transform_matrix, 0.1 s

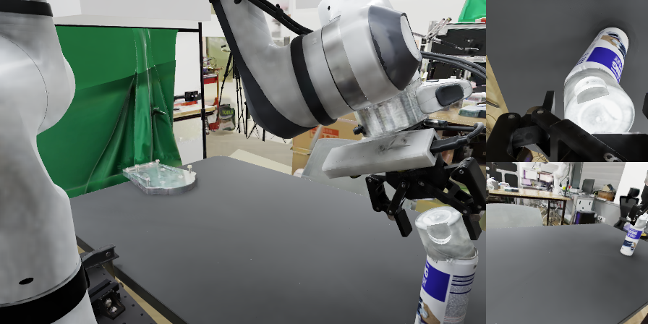R 445 -269 182, 24 -37 -90, 5 93 -37, 88. Camera -55 -416 436, 64 70 -31, 74 -67 0
matrix: -0.970 0.054 0.236 0.445 -0.040 0.926 -0.374 -0.269 -0.238 -0.373 -0.897 0.182; gripper: 0.088

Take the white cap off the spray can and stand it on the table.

matrix: -0.969 0.054 0.240 0.446 -0.041 0.925 -0.377 -0.271 -0.243 -0.375 -0.895 0.183
